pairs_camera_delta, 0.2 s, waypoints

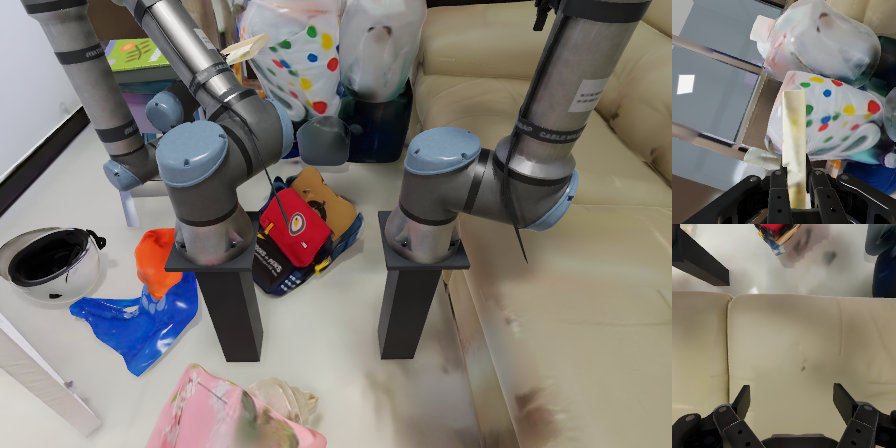R 485 -433 891, -2 73 69, -3 -69 72, 88. L -293 -445 1045, 26 -67 69, 32 74 60, 20. Camera 589, 2 -73 -69

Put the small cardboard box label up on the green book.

R: position x=+0 y=+0 z=+0 rotation rx=+0.0 ry=+0.0 rz=+0.1 | L: position x=-121 y=-9 z=+1 rotation rx=+5.2 ry=-20.2 rz=+6.4 grip=-19
